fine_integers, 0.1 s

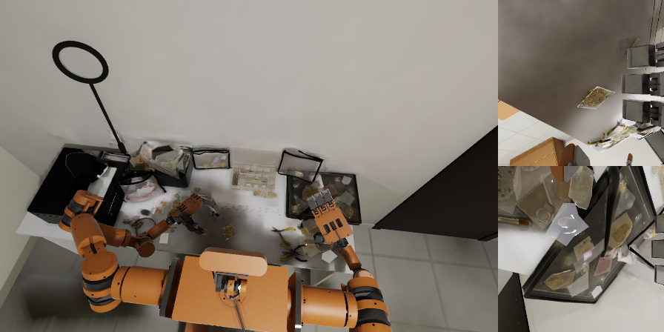R 397 -369 124, 17 -27 -95, -89 38 -26, 112, tips -127 -32 146, -221 -158 112, -197 -190 111, -170 -216 97. L 325 180 94, -59 -51 -63, 78 -16 -60, 75, tips -133 52 135, -167 137 129, -143 166 128, -117 190 111. Camera -89 -36 1356, 53 4 -85, 10 -99 2
39676,-36880,12353,16750,-26020,5006,11224,-12749,-3241,14628,-22110,-15832,11156,-19721,-19011,11075,-17027,-21619,9695,32463,17988,9396,-19329,-19887,13079,7480,-13252,5246,13462,-16689,13698,12865,-14267,16555,12754,-11702,18982,11136

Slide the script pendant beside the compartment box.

39677,-36566,12370,16833,-26046,4893,11186,-12793,-3276,14601,-22111,-15848,11224,-19719,-19009,11073,-16963,-21571,9732,32453,18195,9478,-19674,-19504,12934,7439,-13286,5278,13433,-16704,13711,12861,-14343,16623,12727,-11718,18992,11101
